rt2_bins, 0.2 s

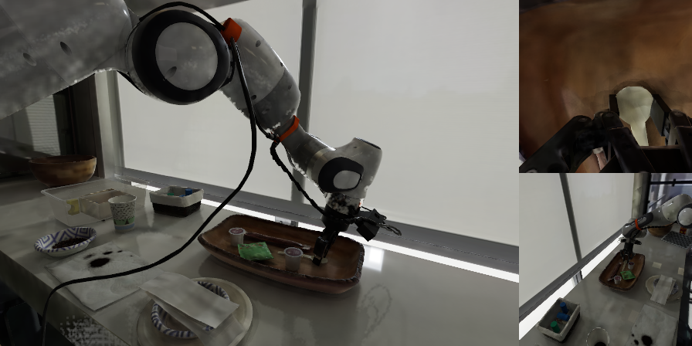R 657 -297 24, 2 27 -96, -100 7 0, 36. Camera 1 -468 407, 85 49 -21, 50 -86 3

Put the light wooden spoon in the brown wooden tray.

0 128 128 129 128 128 128 254
